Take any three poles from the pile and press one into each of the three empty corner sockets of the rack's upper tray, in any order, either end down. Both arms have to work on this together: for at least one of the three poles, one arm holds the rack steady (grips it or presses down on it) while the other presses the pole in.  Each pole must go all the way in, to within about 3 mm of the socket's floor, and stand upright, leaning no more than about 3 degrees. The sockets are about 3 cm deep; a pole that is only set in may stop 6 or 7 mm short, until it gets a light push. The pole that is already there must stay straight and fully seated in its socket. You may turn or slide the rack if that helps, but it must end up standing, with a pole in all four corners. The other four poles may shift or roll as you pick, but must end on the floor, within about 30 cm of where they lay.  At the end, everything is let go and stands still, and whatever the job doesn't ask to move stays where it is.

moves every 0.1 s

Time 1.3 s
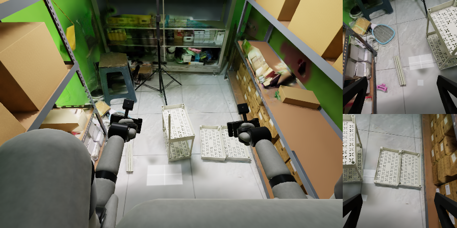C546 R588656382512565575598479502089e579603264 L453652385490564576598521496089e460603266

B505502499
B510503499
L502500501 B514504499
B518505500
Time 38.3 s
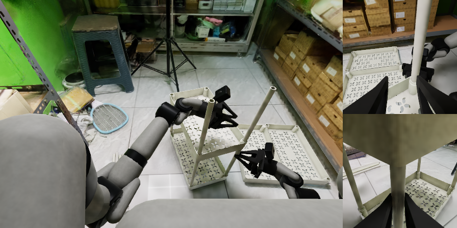C546 R567652340412508546547500588014e596602243 L558610349595527485484503401036e464599278

L484497533498486500500
L488499528498488500500
L487500527499488499500
L485499531500486499500
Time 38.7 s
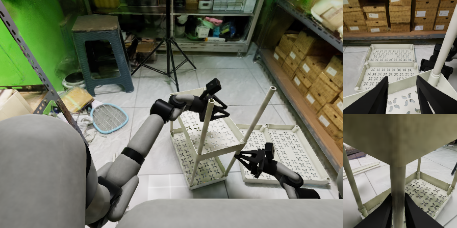C546 R567652340412508546547500588014e596602243 L553609360596527502502502400036e464599278

L484500530499486499500
L483500528499487500500
L481500530499486500500
L480500530500487500500
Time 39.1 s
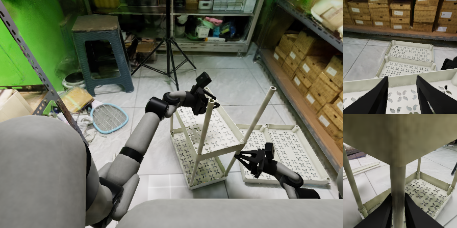C546 R567652340412508546547500588014e596602243 L545609372594527520521502402036e465600278

L479500527500487499500
L477501528500486499500
L476501528499487500500
L476500526499487500500
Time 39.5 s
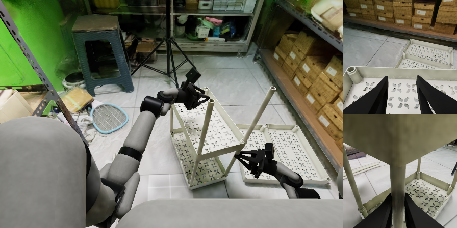C546 R567652340412508546547500588014e596602243 L536610383589527537538501408036e466600278

L474499526500486500500
L473498526500487499500
L472500524500487499500
L470501523499487500500
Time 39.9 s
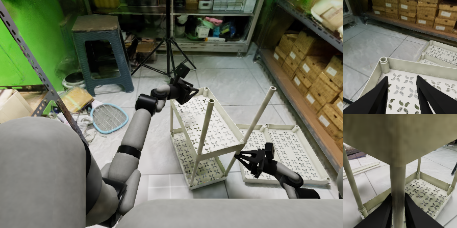C546 R567652340412508546547500588014e596602243 L526609393581526553555502416036e467600279

L469501523499487500500
L468502522499487500500
L467502520499486500500
L467501519500486500500
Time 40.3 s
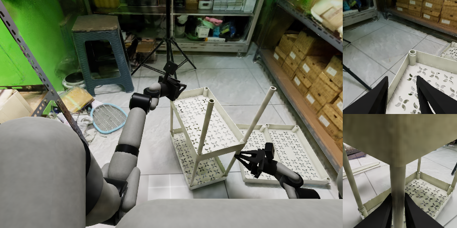C546 R567652340412508546547500588014e596602243 L513610401569527567569501428036e468600279

L480500512500492500500
L479503510499492500500e496499502
L471504512498489500500
L463504515498487500500
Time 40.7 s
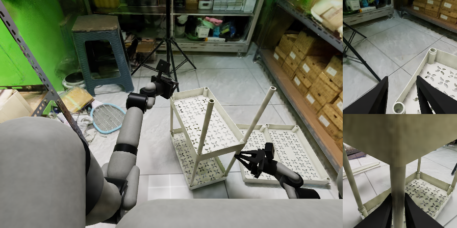C546 R567651340412508546547500588014e596602243 L505611405561528574577500436036e468600279

L474503510499492500500
L478508505498493501500
L471512505496490502500
L463516506495488502500
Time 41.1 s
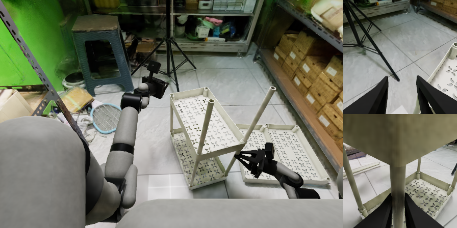C546 R567651340412508546547500588014e596602243 L494613408550531581585500447036e468600280

L475511504497492501500
L479513500496493502500
L473518498494491502500
L466523497493489502500
